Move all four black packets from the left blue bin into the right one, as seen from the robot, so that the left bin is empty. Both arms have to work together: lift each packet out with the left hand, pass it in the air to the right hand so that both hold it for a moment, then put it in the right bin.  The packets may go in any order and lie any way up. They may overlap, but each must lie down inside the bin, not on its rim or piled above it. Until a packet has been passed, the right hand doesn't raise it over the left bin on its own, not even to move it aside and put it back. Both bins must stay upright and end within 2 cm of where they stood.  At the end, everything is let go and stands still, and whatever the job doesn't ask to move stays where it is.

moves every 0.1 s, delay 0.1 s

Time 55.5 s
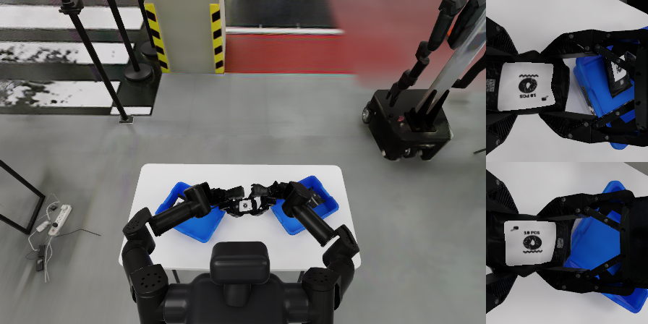C555 R507821408443582506490486599067e586759330 L499823408554583517510514401066e407751341

R500501500500500500460 L502499499
R500501500500500500460
R500501500500500500460
L502499499500500500529
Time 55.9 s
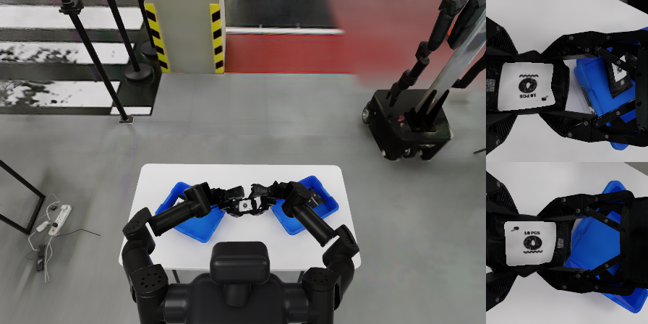C555 R507821408443582506490486599066e586759331 L499823408554583517510514401066e407751342

L502499499500500500529
L501499500500500499525
L498502501500500500511
R511500500 L486497499
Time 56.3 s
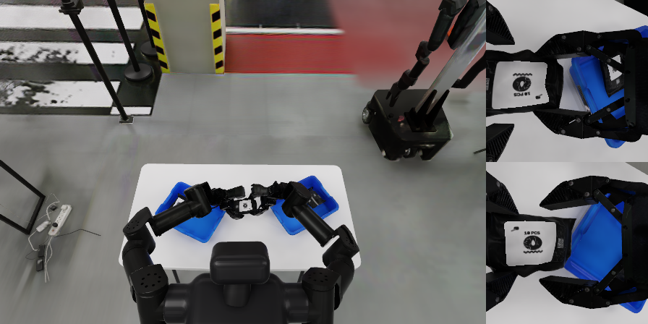C555 R507822408443582506490486599066e586759330 L500821408555582517510514401094e406750341

R523501500499502501490 L476490496
R530502501497509502490 L469490499501495501500
R527502501495515504490 L467493502501490502500
R524502499495516505490 L467498501500488502500
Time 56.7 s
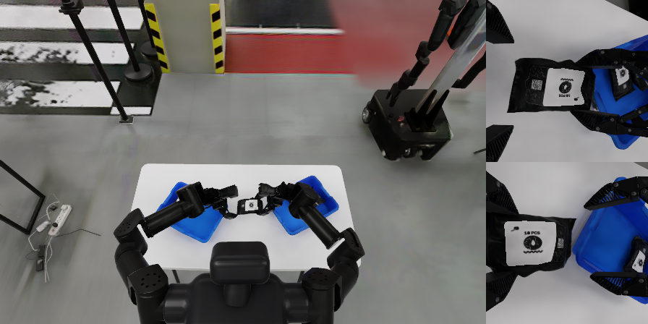C555 R517822409441580510502490599066e591759326 L489818408551583521517514402094e399749338

R525502499495516505490 L467500502501487501500
R526501500495516506490 L467503502501487502500
R526501500495516506490 L466505502500487502500
R526502500495517505490 L467504503500487501500
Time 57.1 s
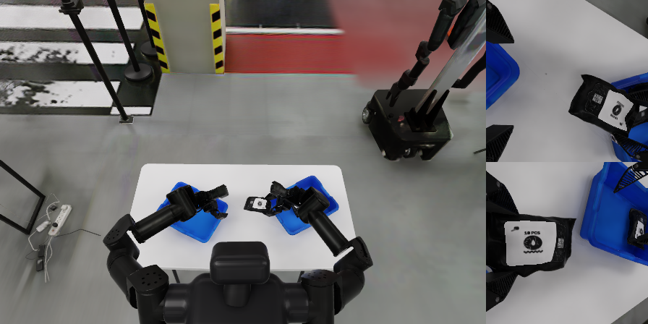C555 R527823409438576518527498596066e596760319 L475819409544584531535516408094e393750332

R525501500495517505490 L466504503501486502500
R525501500495516505490 L467504503501486502500e493510484
R526501500495516505490 L467504502500487502500
R526501500495516505490 L466505503500487502500
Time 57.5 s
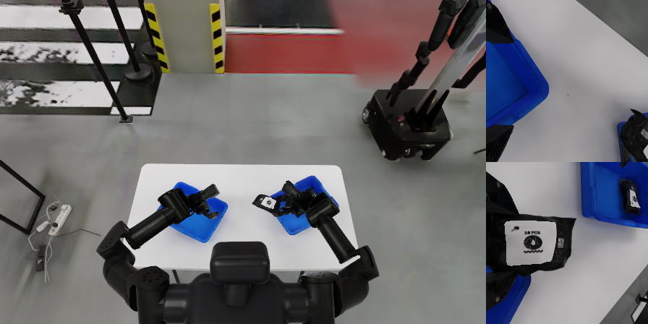C555 R538824410438574528549508586066e599762312 L460820411534585540552519417094e390752326

R526502500495516505490 L466505503501487502500
R526504500495517505490 L466506503501486502500
R525505500495517505490 L466507502500486501500
R522508499495516506490 L467508503500487501500
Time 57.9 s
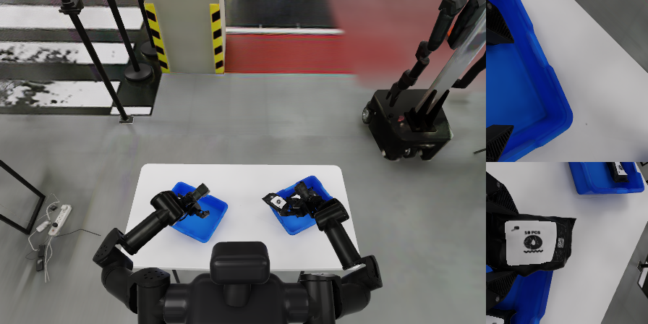C555 R549826410442572538568519571066e599764306 L447822413523585547567521429094e388755321

R521511499495516506490 L465510503500486502500
R519518499494517505490 L466511502500486502491
R516520499494517505490 L468513502500486502491
R511524497497511504490 L469515502500486502492
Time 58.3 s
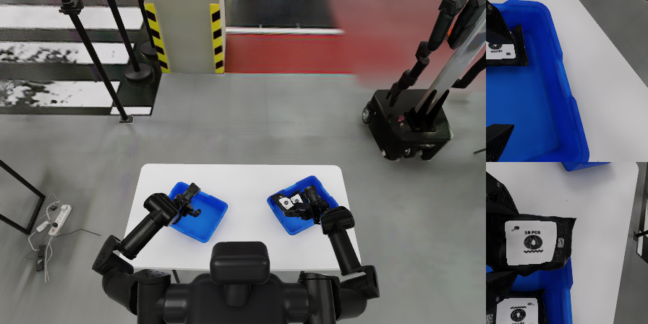C555 R556832410446571546581529551066e597768302 L432826415510585552579525444088e389759317

R509525497499505502490e490510494 L473515501500488501500
R506519497 L482511500500492500500
R502514499 L485509500500493501500
R502514500 L486508501500493501500
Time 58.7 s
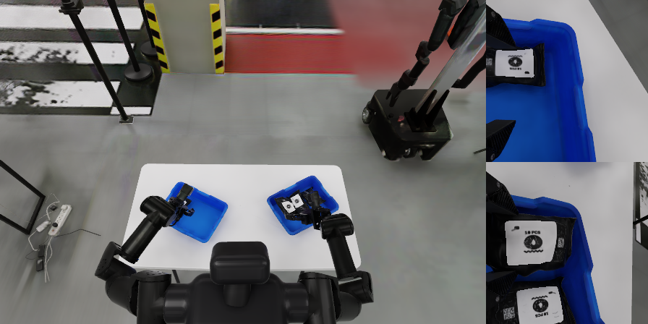C555 R559840409448571548583530546066e593771300 L424830415501585553585527455085e390762315

R500514498 L487509500500494500500e498499499
R501510500 L488507500500495500500e496497500
R500504501 L490504500
R499503501 L494502501
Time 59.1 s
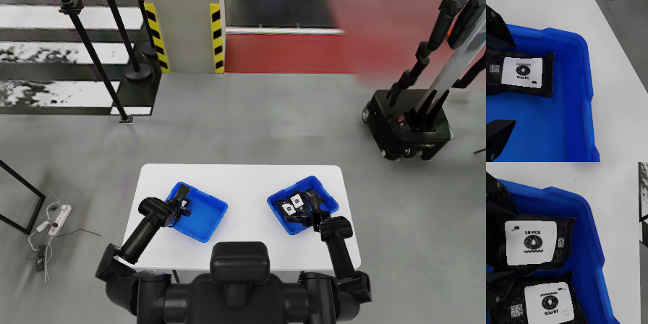C555 R560846408448571547583531546066e592772300 L420833415498585553588527461085e390763314

R498504501 L493503502
R498506501 L491504501500498501500
R498506501 L492504500
R499505501 L493504500
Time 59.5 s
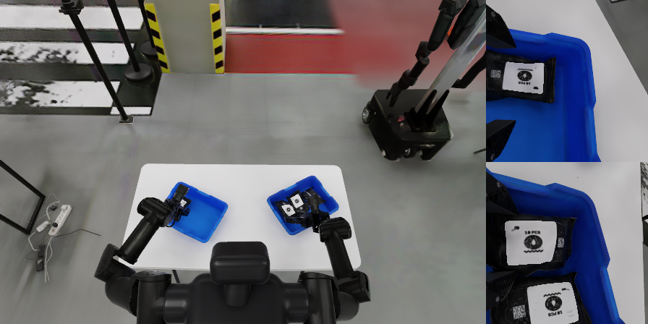C555 R559848408448571547583531546066e592773300 L417833416497585553589527462085e390762314

R499503501 L494504500
L496503499
R499498501 L498502499
R499498501 L498501499
